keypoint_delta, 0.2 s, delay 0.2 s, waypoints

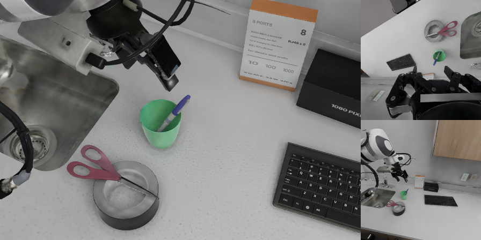R -42 519 458, 34 94 0, -69 25 68, 87. Camera 789, 0 81 59, 100 0 0

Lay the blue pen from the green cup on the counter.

R514553534492503494532485530
